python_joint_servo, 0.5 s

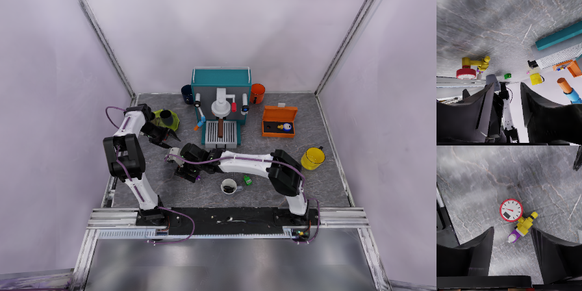R joints 67 115 89 -21 -3 -9, 187 179 94, 19 65 -74, 97 -23 5, 62. L joints 9 107 82 -69 29 -50, 318 246 113, 0 -49 -87, 86 -44 25, 41. Camera -171 29 951, 50 1 -87, 0 -100 -1
right.servo_j([1.176, 2.011, 1.546, -0.367, -0.045, -0.153])
right.gripper.move(0.062)
left.servo_j([0.153, 1.862, 1.424, -1.208, 0.499, -0.867])
left.gripper.move(0.041)

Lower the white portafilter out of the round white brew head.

right.servo_j([1.070, 1.550, 1.182, -0.483, 0.098, 0.006])
right.gripper.move(0.063)
left.servo_j([-0.222, 1.566, 1.604, -1.203, 0.117, -1.003])
